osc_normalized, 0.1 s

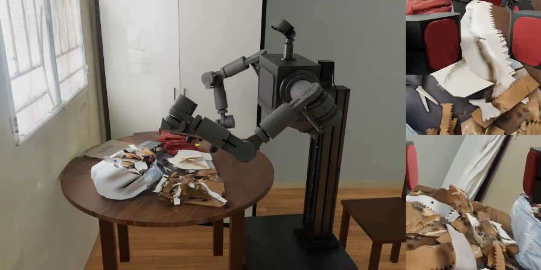R 376 -98 150, 32 94 11, 88 -34 34, 106. L 432 1 239, -21 -88 -42, -94 30 -17, 10. Camera 561 1777 880, -10 -93 -34, -99 10 0

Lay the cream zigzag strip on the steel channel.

[-0.001, -0.006, -0.004, -0.006, 0.007, 0.003, -1.00, 0.000, 0.000, 0.000, 0.000, 0.000, 0.000, 0.98]
